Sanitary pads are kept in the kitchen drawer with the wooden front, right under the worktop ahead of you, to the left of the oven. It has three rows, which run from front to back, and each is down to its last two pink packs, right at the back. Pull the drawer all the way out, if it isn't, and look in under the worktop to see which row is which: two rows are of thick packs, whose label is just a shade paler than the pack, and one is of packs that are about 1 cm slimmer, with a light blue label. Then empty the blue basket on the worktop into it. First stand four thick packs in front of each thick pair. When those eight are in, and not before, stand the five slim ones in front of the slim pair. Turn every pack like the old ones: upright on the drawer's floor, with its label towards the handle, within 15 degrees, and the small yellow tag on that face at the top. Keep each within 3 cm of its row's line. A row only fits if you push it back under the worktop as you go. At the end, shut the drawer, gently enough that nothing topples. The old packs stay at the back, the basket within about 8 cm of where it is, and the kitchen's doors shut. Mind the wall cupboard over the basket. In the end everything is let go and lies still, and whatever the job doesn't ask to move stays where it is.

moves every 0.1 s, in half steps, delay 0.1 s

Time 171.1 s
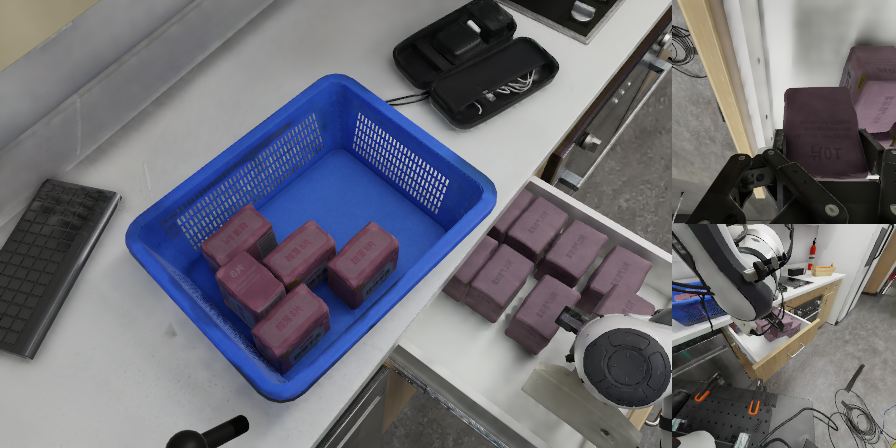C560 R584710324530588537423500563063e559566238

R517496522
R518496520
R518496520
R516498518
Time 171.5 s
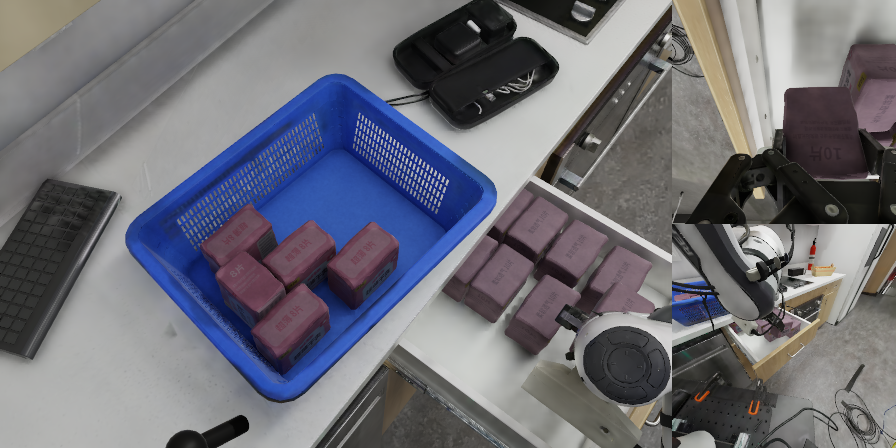C560 R584711325530588538423500563063e559566239

R511500511
R505502507
hold
hold
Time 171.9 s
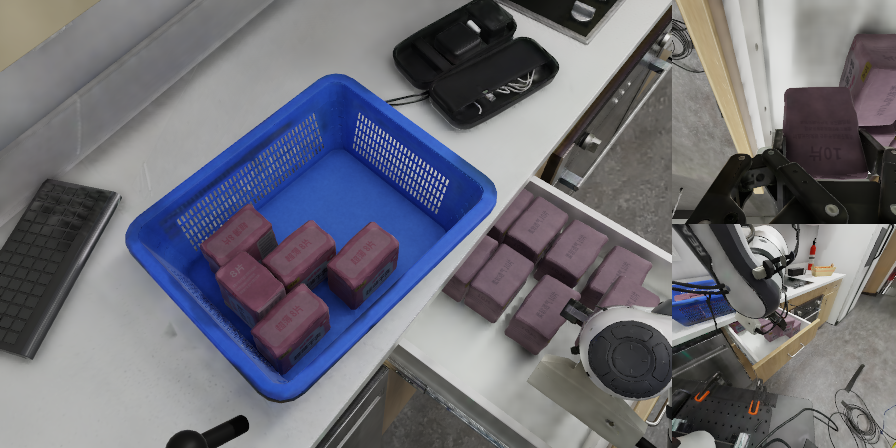C560 R587710327531587539422500563063e560567240

hold
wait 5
R495512491
R494528485
R492552483498500500490
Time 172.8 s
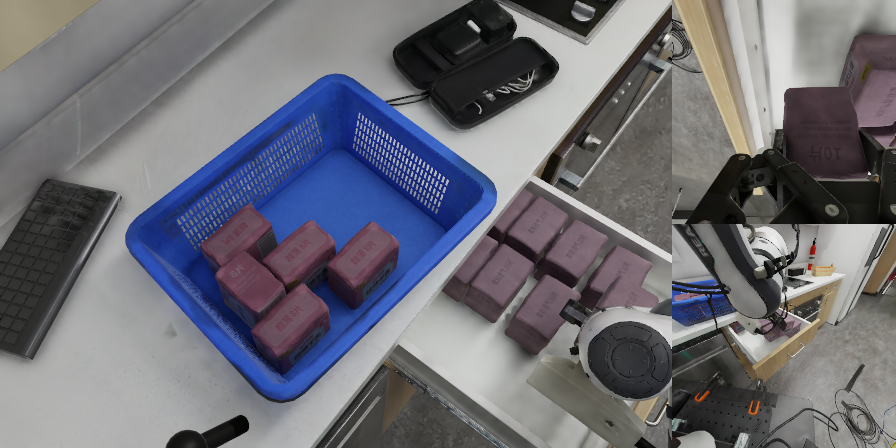C560 R586711327531587539422500563063e560567241

R494574485
R499588494
R503596504
R497586520
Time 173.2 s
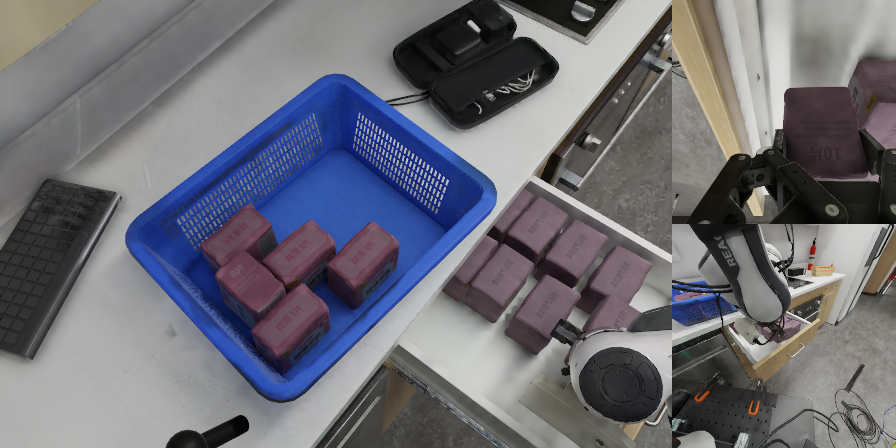C560 R584720323529588538422499562063e561570247

R486576532
R479550540
R475530541e506524535
R484514532e504514519
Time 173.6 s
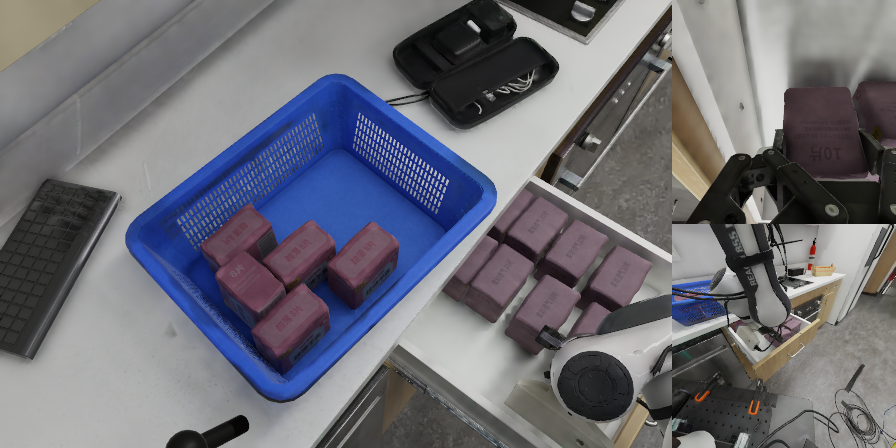C560 R581730325529588537422499562063e563575256

R493506521
R507502509
R512502503
R514502504499500494490
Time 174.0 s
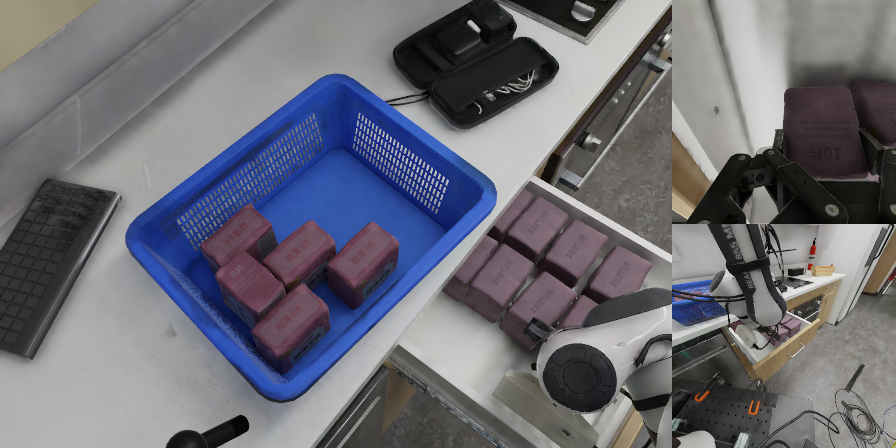C560 R579731329529588538422498563063e563576258

R508504501
R504504501
hold
hold
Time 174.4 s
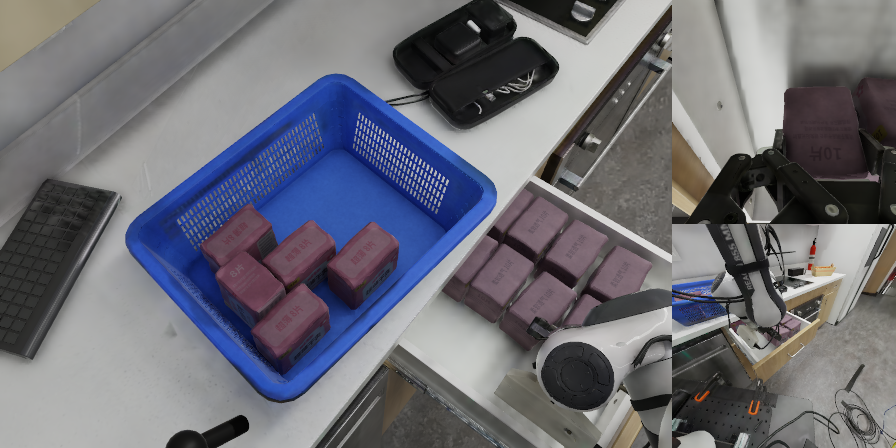C560 R580731329531587538422500563063e564577258

hold
hold
hold
R500498500500500500514
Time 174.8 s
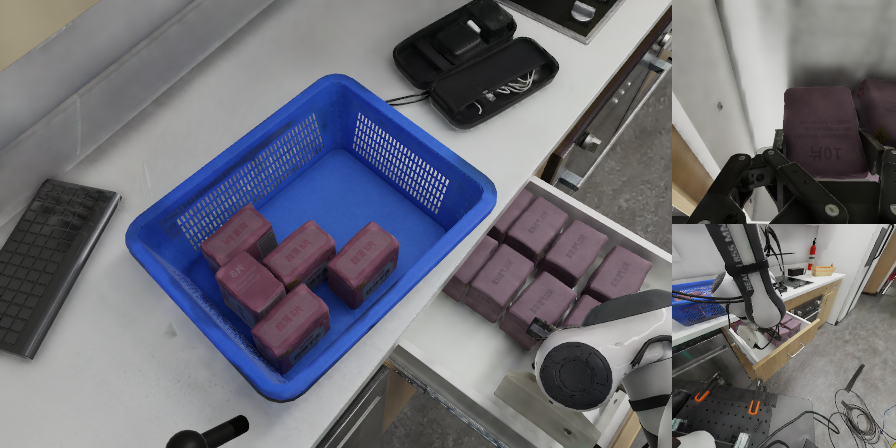C560 R580731329531587538422501562063e564577258

R500498500500500500513
R500498500500500500513
R500496500500500500508
R497478496
